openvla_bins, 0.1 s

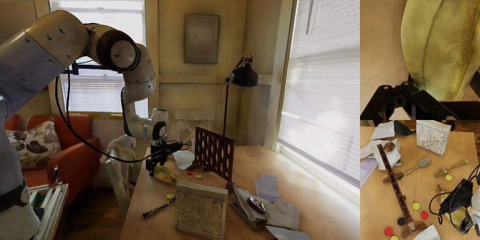R -126 280 956, -9 96 27, -57 17 -80, 74. Camera 496, 1 -97 -23

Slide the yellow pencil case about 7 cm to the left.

128 128 128 128 128 128 97
